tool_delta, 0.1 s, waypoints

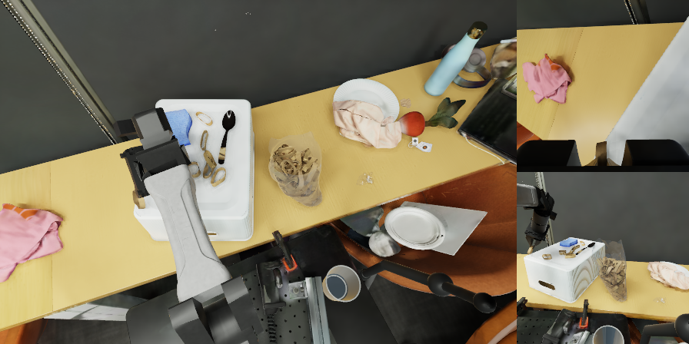R -263 620 261, -65 73 20, 70 48 53, 10. Camera 827, 0 89 45, 100 0 0

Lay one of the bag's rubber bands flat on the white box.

R520522486499502499497
